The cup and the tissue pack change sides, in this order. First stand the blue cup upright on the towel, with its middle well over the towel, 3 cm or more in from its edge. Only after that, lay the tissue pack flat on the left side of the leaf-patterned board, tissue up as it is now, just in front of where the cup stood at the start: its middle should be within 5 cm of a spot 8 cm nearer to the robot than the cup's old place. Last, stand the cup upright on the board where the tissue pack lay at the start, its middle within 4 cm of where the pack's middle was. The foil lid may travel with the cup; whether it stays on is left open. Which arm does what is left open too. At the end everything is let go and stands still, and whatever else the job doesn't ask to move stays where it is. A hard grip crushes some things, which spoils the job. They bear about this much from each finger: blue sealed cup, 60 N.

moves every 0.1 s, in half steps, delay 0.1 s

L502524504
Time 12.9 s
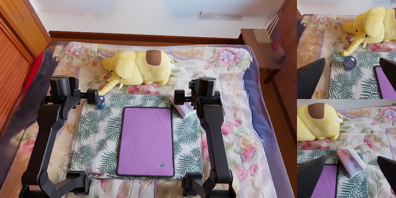C558 R553666365500565576600501500086 L430663365502562579600501497087

L502546506
L503574510502500500500
L505588512
L503604514504500500500
L505610514
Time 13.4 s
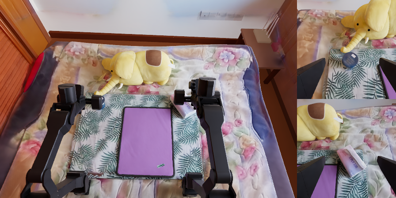C558 R553666365500565576600501500086 L430682367502561579600502496086

L505614514504502500500
L505612514
L503600514504500500500
L503588512
L503568510
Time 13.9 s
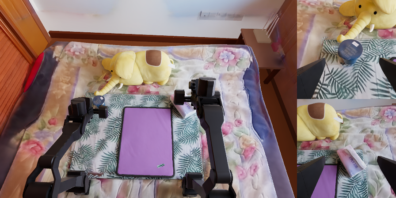C558 R553666365500565576600501500086 L431708370502558581600502496086

L504552508
L502526504
L502508500
hold
hold
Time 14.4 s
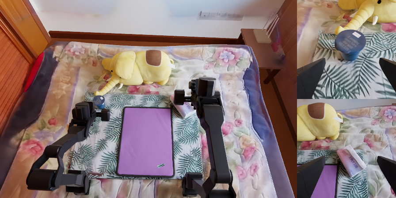C558 R553666366500565576600501500086 L431715371502558581600502496086

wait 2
L501514518
L500526538
L501540556502500498496
L503550566
L503544556
L502532542
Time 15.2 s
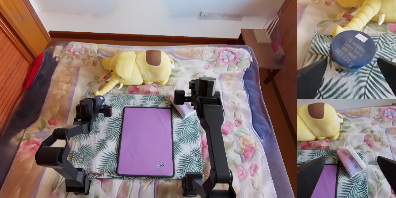C558 R553666366500565576600501500086 L431725384502558582600501497082

L501516522500500500490
L499506510500500500495
L500502504500500500490
L502502504500502500490
L502502502500500500490
